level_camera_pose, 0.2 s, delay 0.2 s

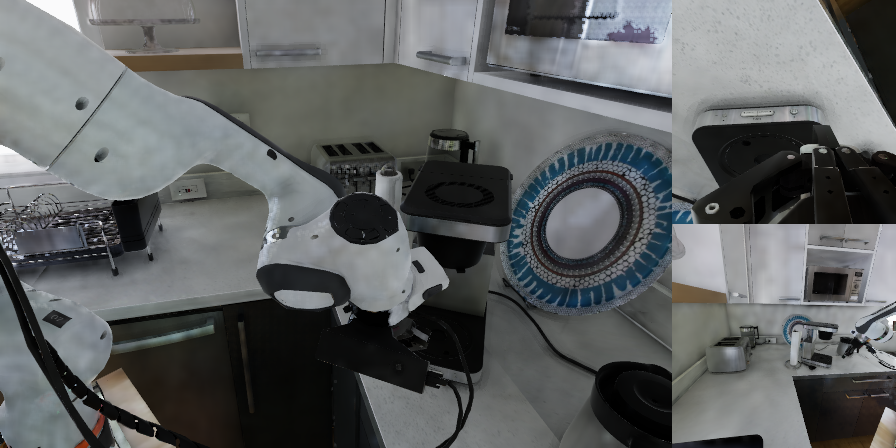R 88 487 525, 18 89 41, -91 -1 42, 0. Camera 610, 0 44 90, 100 1 0
R522622381518589541409499542000

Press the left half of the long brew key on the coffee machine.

R534626380518587545407500536000
